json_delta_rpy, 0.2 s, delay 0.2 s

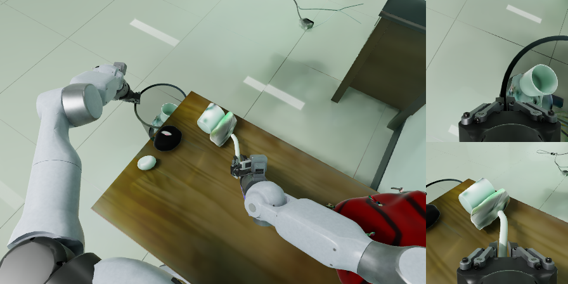R 523 120 78, 53 51 -67, 64 -77 -8, 19. L 567 643 -73, 33 8 -94, 41 -91 7, 5. Camera 132 -36 980, 38 25 -89, 55 -83 0

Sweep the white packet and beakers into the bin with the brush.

{"right": {"position": {"x": 2.1, "y": 25.6, "z": -4.5}, "rotation": {"roll": 2.0, "pitch": -0.1, "yaw": 0.5}, "grip": 0.00}, "left": {"grip": 0.00}}
